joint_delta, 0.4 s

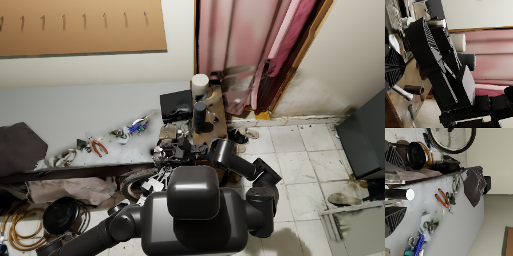R joints -34 -29 45 -134 -45 55 13, 339 146 187, 18 92 -36, 98 -19 0, 50. L joints 61 64 -6 -151 20 -9 25, 271 108 156, 84 -53 -14, -53 -85 1, 0. Camera -81 7 1175, 49 -2 -87, -5 -100 0

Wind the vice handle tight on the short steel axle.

R497498495495496505498500 L531507523498498486502500
